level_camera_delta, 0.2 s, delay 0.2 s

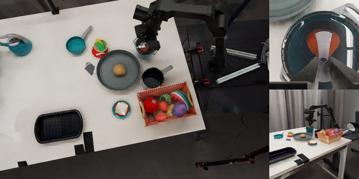R 64 835 485, -18 98 -9, -17 6 98, 9. Camera 954, 0 97 26, 100 0 0

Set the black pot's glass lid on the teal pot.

R500506500500500500491
